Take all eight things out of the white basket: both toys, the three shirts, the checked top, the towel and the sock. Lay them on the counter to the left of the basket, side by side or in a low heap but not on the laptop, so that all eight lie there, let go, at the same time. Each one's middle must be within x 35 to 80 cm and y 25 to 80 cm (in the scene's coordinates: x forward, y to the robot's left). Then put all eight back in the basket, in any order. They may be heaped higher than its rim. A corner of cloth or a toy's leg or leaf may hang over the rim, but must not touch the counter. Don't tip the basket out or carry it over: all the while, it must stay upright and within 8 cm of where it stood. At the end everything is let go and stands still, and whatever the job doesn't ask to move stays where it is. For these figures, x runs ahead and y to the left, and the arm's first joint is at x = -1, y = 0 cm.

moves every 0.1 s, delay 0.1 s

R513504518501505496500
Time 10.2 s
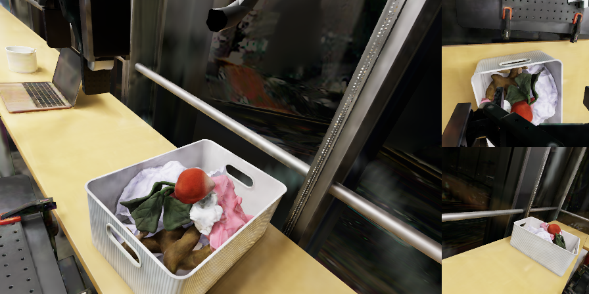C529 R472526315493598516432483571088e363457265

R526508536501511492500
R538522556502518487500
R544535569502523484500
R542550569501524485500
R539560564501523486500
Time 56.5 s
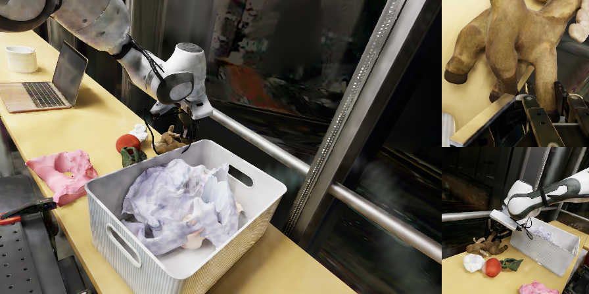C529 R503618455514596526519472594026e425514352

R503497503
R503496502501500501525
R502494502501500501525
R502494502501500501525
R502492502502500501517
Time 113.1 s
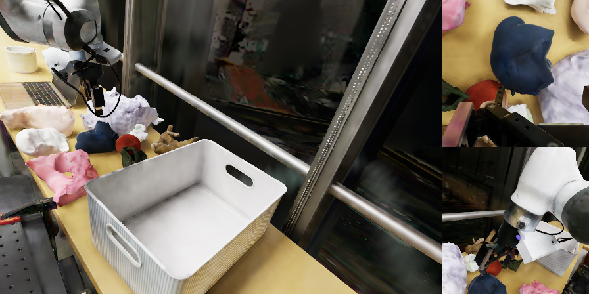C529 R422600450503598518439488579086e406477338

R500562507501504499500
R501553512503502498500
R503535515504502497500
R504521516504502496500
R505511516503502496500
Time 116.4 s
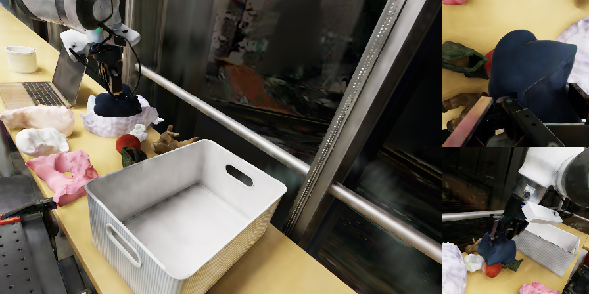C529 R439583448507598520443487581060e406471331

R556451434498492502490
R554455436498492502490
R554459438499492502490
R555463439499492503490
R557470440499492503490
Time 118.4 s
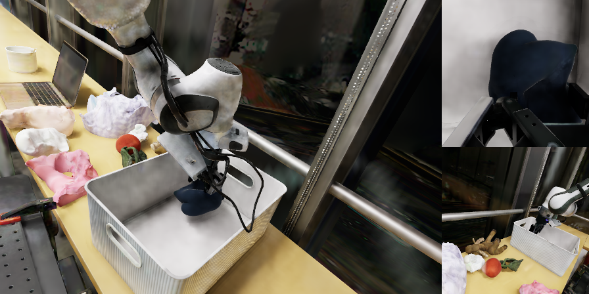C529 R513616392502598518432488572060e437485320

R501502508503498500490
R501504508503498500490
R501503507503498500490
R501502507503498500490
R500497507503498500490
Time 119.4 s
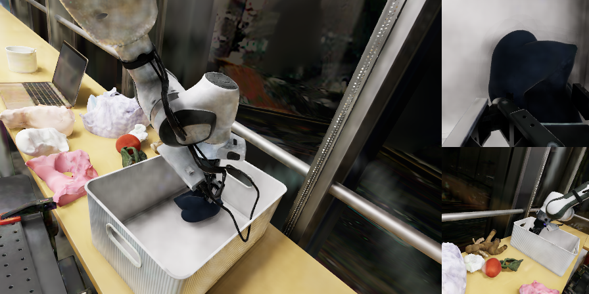C529 R514623393502598519432488572072e439489322

R499492505502498500507
R499492504
R499493501
R498495499
R498496498
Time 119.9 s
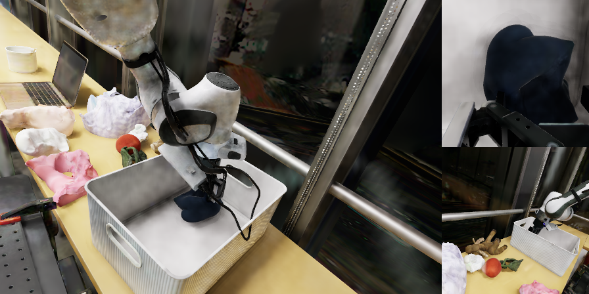C529 R514622395502598521430486570084e439490322

R498496497
R497497497
R497498497
R496499497
R496500496
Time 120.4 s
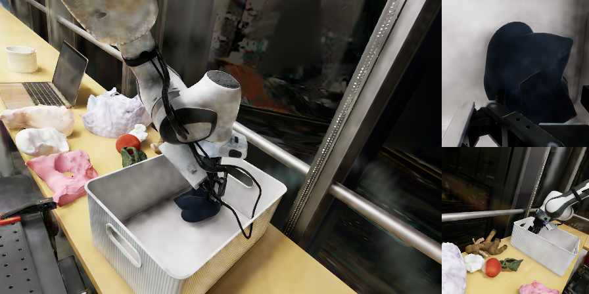C529 R514621395502598521430487570084e439489322

R496500497
R497500497
R499500498
hold
hold
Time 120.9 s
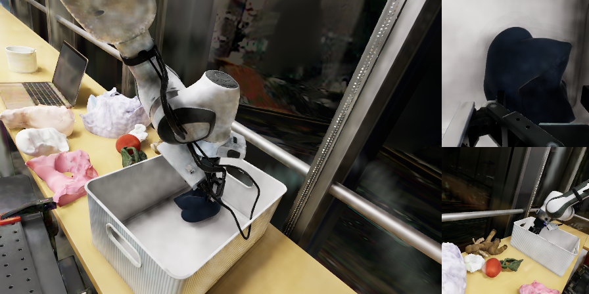C529 R513621394502598520430487570084e438488322

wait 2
R500478501
R500455501
R497428501
R494408500
R479407502
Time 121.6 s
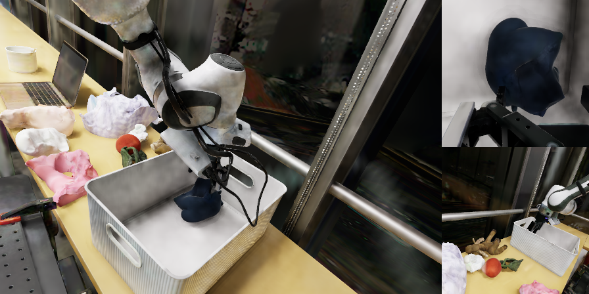C529 R514609395502598521430487570084e434483320

R465414505
R439434513499501500500
R418452519498500499500
R404473523498499498500
R398487523497499497500
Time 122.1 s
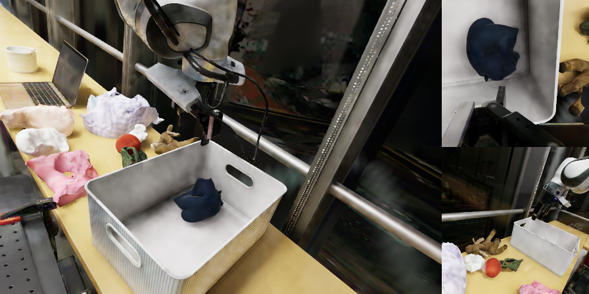C529 R499580401502598521428487568084e418467314

R402499521498499495494
R408507520498500493494
R412514520499500493492
R415517522499499493500
R416519524500499493494
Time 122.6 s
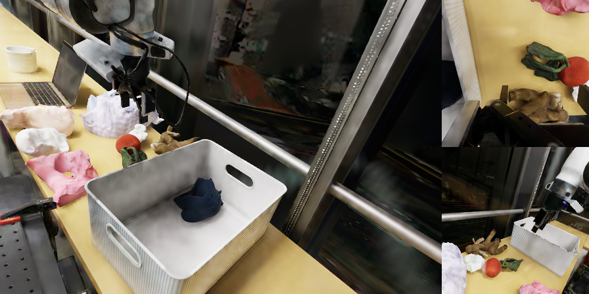C529 R463580409503598518426490566078e403460312

R417520526501499493500
R417522528501499493500
R417523530501499493500
R417523532502499494500
R417526534502498495500
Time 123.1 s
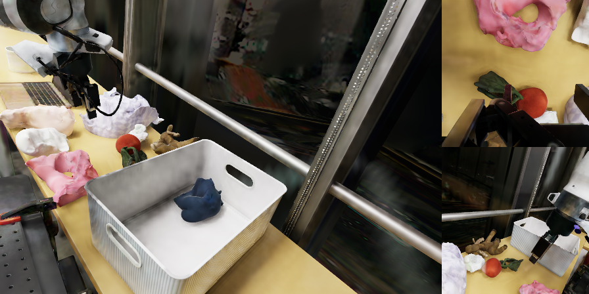C529 R426589418510598515423497564072e394459315

R423527534502498496500
R428527534502499497500
R443523533503499498500
R455519533503500499500
R474514529503500499500
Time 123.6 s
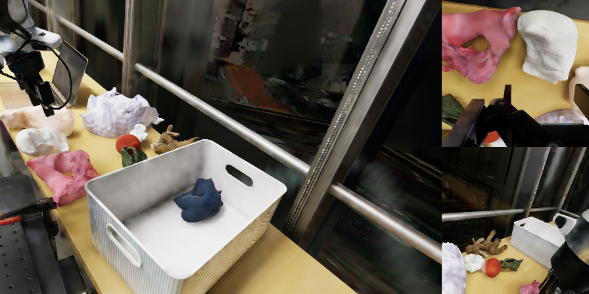C529 R397597423513598515421501562072e389461322

R487510525503501499500
R496507522503501499500
R499505519503501499500
R499504518
R498503518
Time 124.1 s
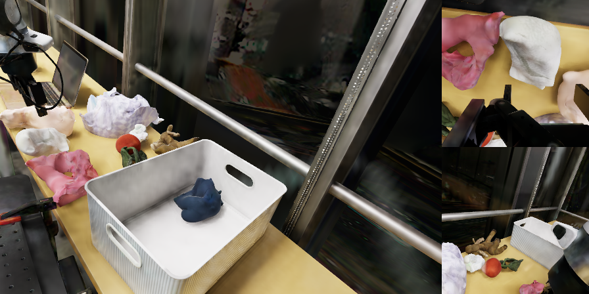C529 R393599426514598515422501562072e389463325

R497503518
R497503517
R497504515
R498504510
R499503506
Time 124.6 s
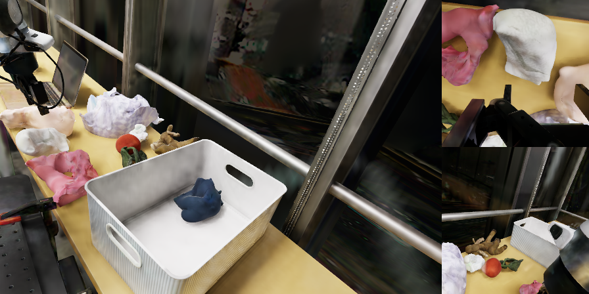C529 R392599429514598517422501563072e389464327

R500501502
hold
R500498499
R500498498
R500498498
R500498498
R500498498
R500498498
R500498498
R500498498
R500518495499499499500
R500538492498498498500
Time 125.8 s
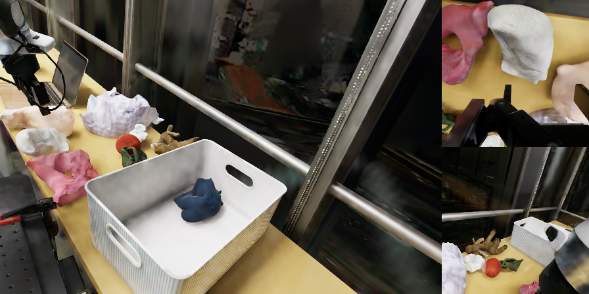C529 R392600431514597518422500563072e390465329

R499555490497498497500
R498567490497498498500
R497562495
R498553500
R500535506
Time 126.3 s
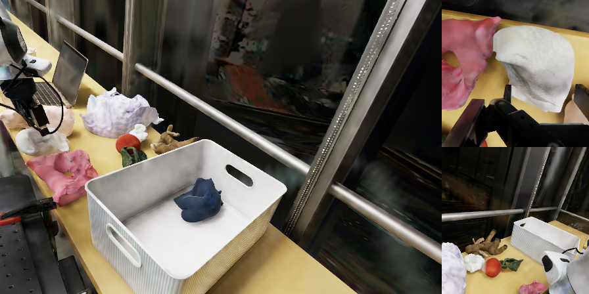C529 R392617426518597515420505560072e389471337

R500522509
R500512509
R500508507
R500506506
R500507505
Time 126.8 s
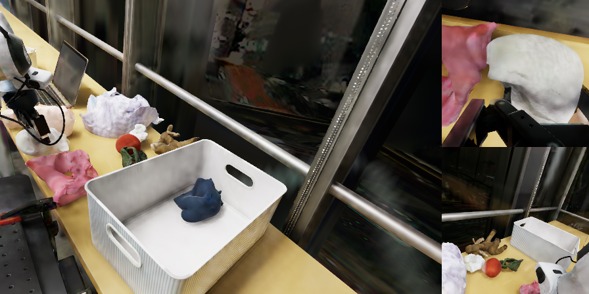C529 R392622427518597515420505560072e389475342

R500506504500500501460
R500506504500500501460
R500506503500500501460
R500505503500500501460
R500503501500500500460
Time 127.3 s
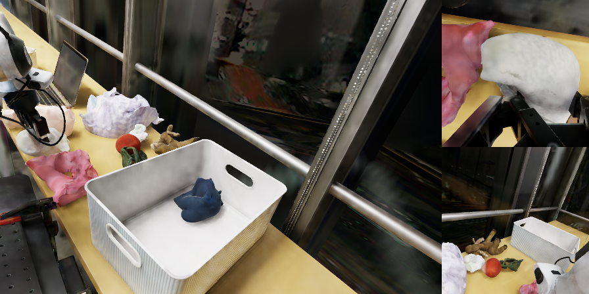C529 R392623428517597515420505560045e389475342

R500503500500500500460
R500503499500500500460
R500503499500500500460
R500503499
R500503499
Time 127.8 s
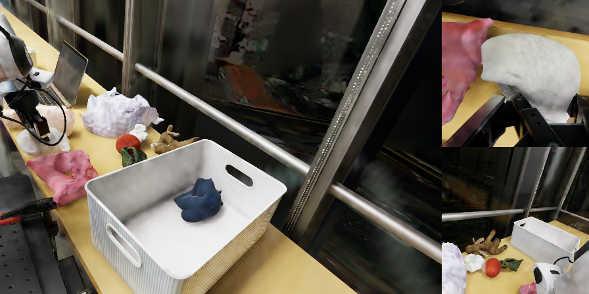C529 R392623428517597516420504560043e389476342

R500503499
R500502499
R500502499
hold
hold
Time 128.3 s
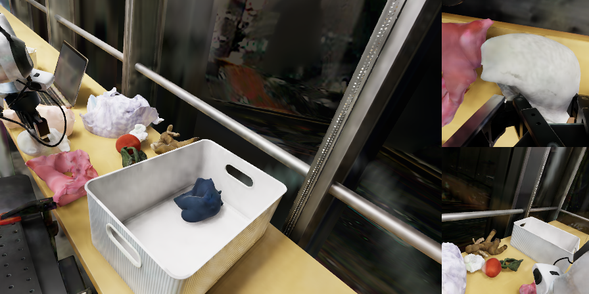C529 R392624428517597516420504560043e390475342

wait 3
R502480498
R504461497
R514438493
R525416488
R545407477499500500490
R559407465499501500490
R570419455
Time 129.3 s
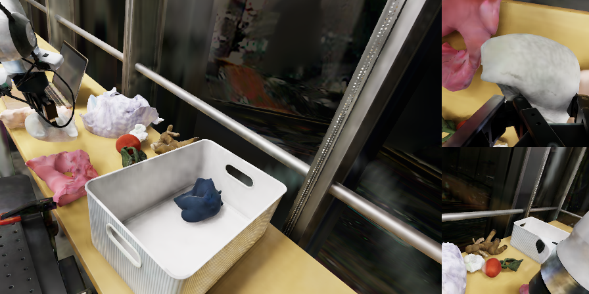C529 R400607430516597517422502562042e391468333

R574432450498500500490
R574445449498500500490
R573453450498500501490
R574459452498500501490
R574462454499500501490
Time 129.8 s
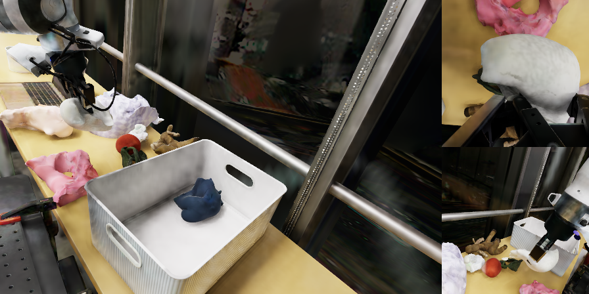C529 R428589420517597517424503564042e393459316

R575466455499500501490
R574468456499500502490
R574471459500500502490
R575472463500500502490
R576475465500500502490
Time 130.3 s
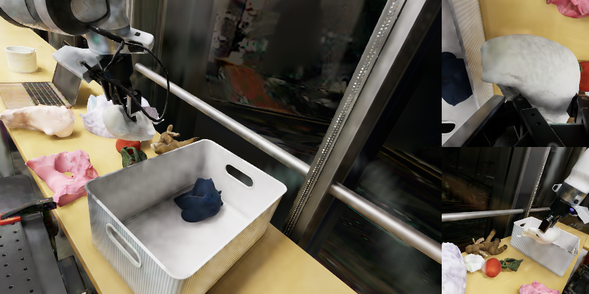C529 R464580403518597516426503567042e398458309

R577479468500500503490
R578487470501500503490
R580494473501500503490
R579505474501500503490
R579513476501499504490
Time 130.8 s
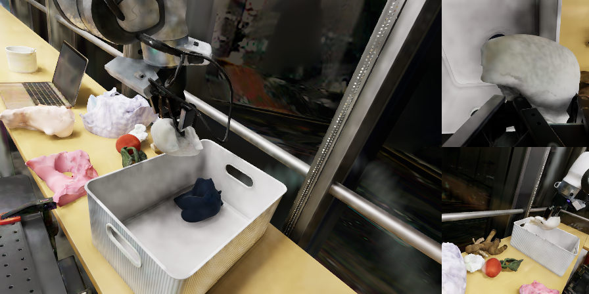C529 R495577389519597515429503570042e406460309

R576524479501499504490
R575532481502499504490
R567544486502498503490
R562552489502497503490
R547560497503497502490
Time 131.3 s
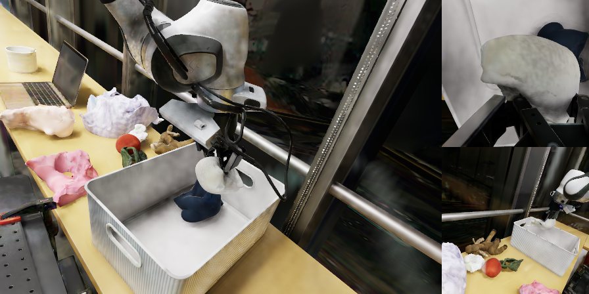C529 R522592377517598513431503572042e423471315

R535565503504497500490
R521554510505498500490
R511540513505498500490
R507520515505498500490
R507506513505498500490
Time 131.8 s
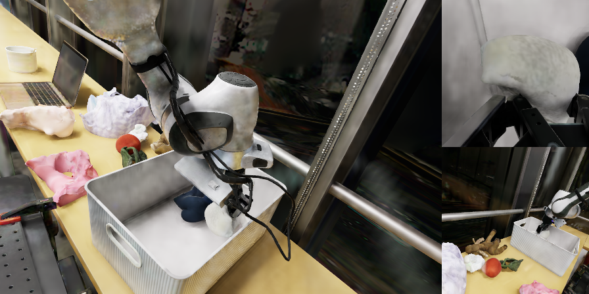C529 R531618373515598511430503571042e437487321

R507500511505498500490
R507500510505499499490
R506499509506499499490
R505500509505499500490
R503498508505499501490
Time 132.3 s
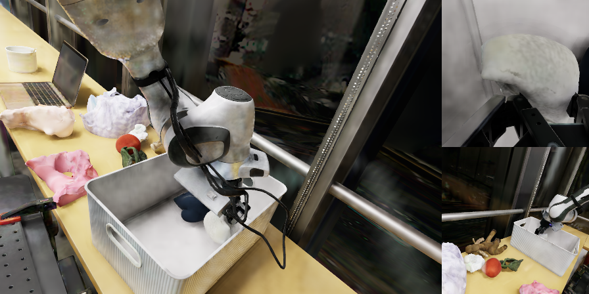C529 R532624375516598512430503571042e439491323

R503497507505499501490
R502497507505499501524
R502496507505498501524
R502496507504498501524
R503495507504498501517
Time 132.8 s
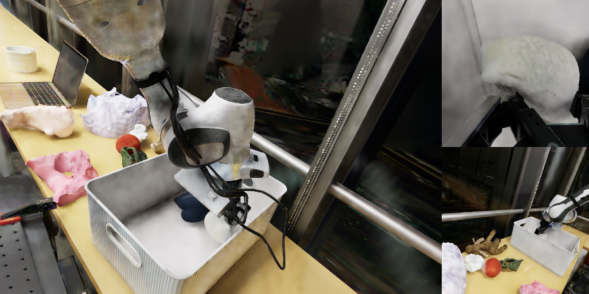C529 R532624375516598512430503571054e440491323

R504491506504499500507
R503490504503499500500
R501492502
R499494500
R497496500
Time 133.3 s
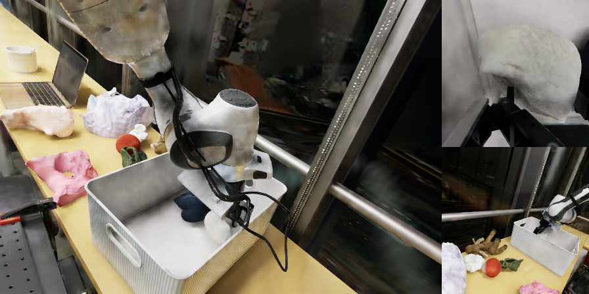C529 R533624377516597516429500570066e441492322

R496497499
R496497499
R496498498
R496499497
R495500497
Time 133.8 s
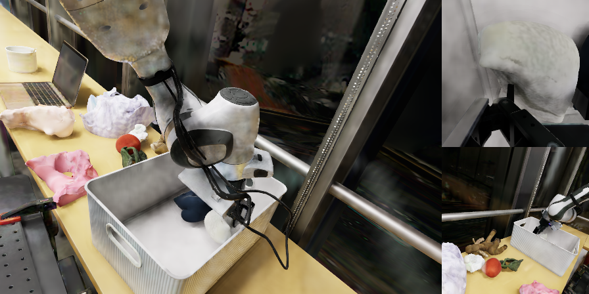C529 R534623377516597517429500570066e441492322

R495500497
R496500497
R498500498
R499499499
hold
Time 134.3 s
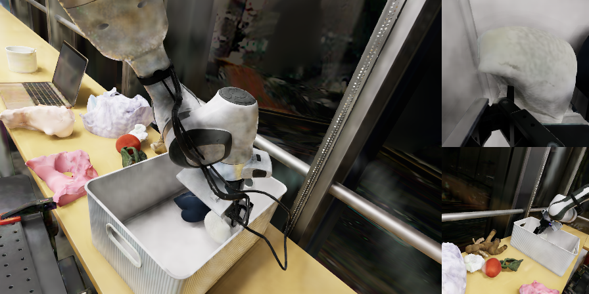C529 R533623377516597516429500570066e440491321

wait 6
R499480501
R498460502
R490437509499498500500
R481422515499497500500
R462424527498487503500
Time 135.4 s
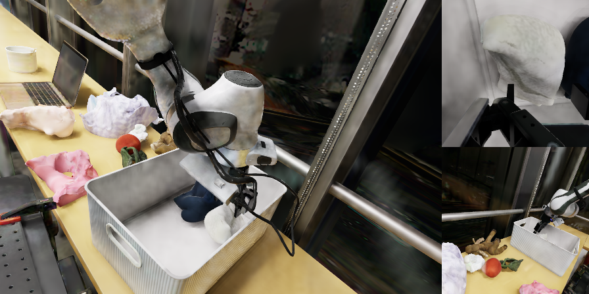C529 R533615378515597517428499569066e438487321

R447432536496477505500
R436451544494469506505
R432467549493464505505
R433483552492462505509
R435493553491461504506
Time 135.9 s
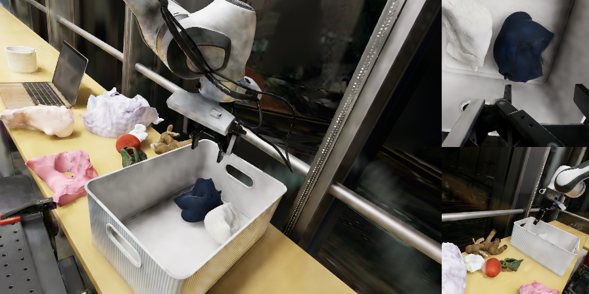C529 R510588395501599515410494543072e425474319

R440500555491461503510
R444503557491461502506
R448512559491461501509
R451520561491461501505
R454530562491463500500
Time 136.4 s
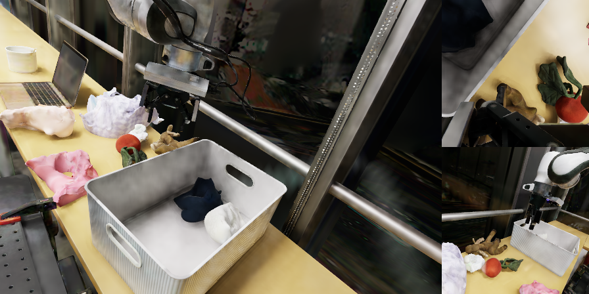C529 R481586415490600502401490495086e419475326

R457538562491464499500
R464541558493468498500
R469541554494472498500
R480535546496480498500
R488529539497486498500
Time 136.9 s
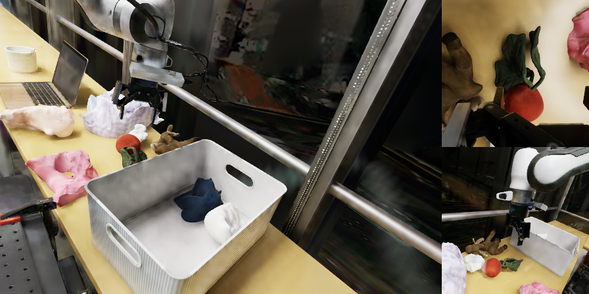C529 R458597433492599487412487455088e417485340

R500520529499493498500
R507513521501498498500
R512508515
R513506511
R513505510
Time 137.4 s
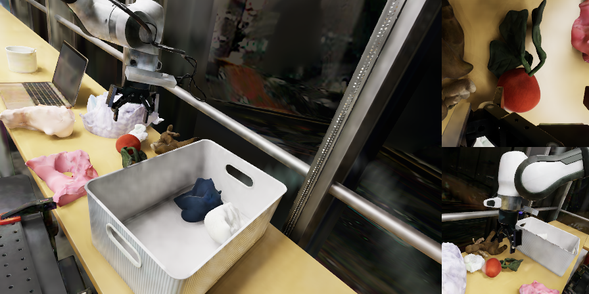C529 R453602440493599484415486449088e416492346

R512506509
R512507508
R511507508
R510507507
R507505506
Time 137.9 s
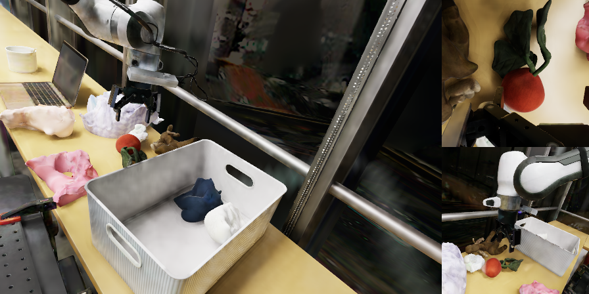C529 R455603441494599485415487448088e417493346

R503502505
R500500503
R499498502
R498498500
R498498499
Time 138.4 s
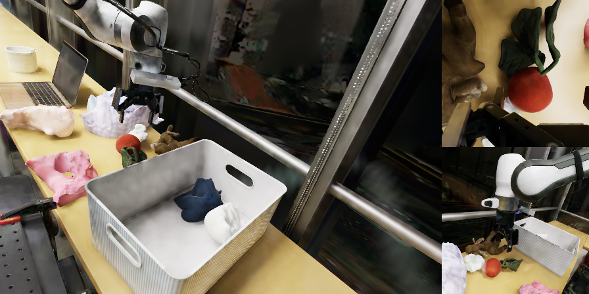C529 R457604442495599486415488448088e418495347

R499499498
R499499497
R500499498
R500499498
R500499498
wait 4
R494515504500500502500
R488531510
R482544518500501504500
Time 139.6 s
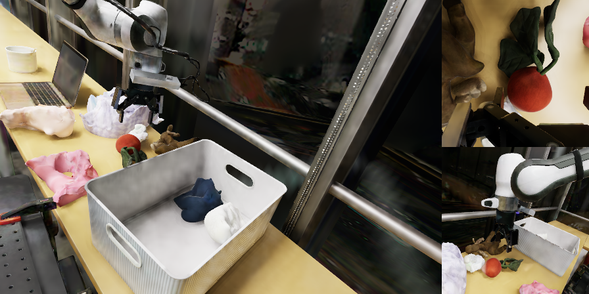C529 R456604442494599485415487449088e418496348

R478552526501501505500
R484554527502501504500
R491553524503501503500
R498546520504501502500
R502539517504501501500
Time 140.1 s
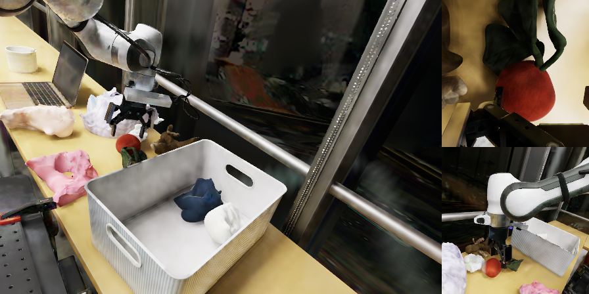C529 R450620444490598482416482449088e419506352

R503527515504501500500
R502518514504500500500
R502512513504500499500
R502508512503500499500
R502507512503500499500
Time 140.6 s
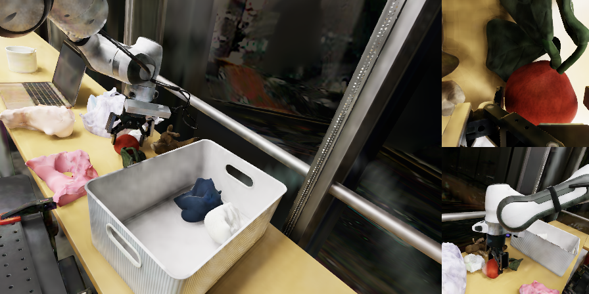C529 R450628445489598483415482450088e420511354

R502507511503500499500
R501507511503500499460
R501507509502500499460
R500505507502500500460
R500503504501500500460
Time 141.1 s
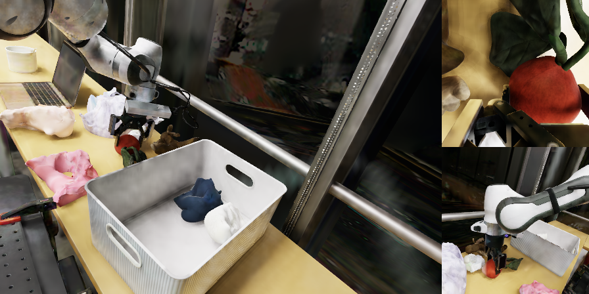C529 R450628448490598485415484450072e419513355

R500503502501500501460
R500502501501500501460
R500502500501499501460
hold
hold
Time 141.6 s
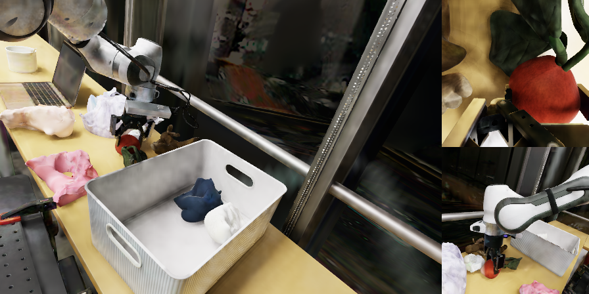C529 R450629449490598486415484450070e419513355

hold
hold
R500501498
R500501498
R500501498
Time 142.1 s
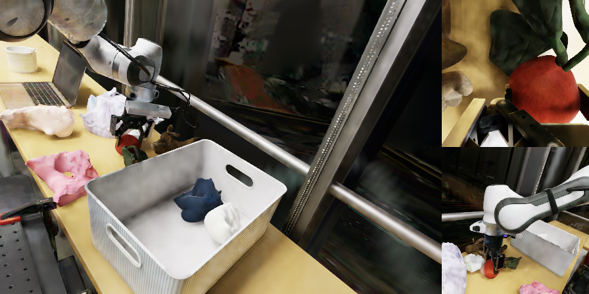C529 R450629449489599486416484449070e419513355

R500501498
R500481497
R501460496
R503433492499501500490
R504409487
R506392474497506501490
R507386462497510501490
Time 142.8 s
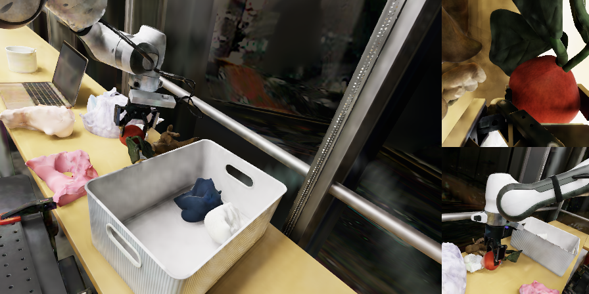C529 R453616451490599489415486450070e419507353

R513393448496518501490
R516402436495525500490
R522418424495533500490
R525429416495538500490
R527444410494541500490
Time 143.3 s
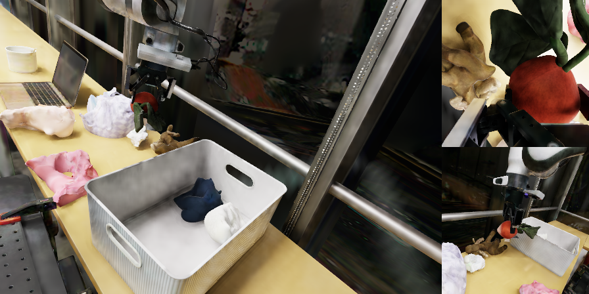C529 R465583438488599493405486472070e418486340

R527453408494543500490
R525464410495543500490
R523472413495544500490
R523482417496543500490
R523490420497543500490
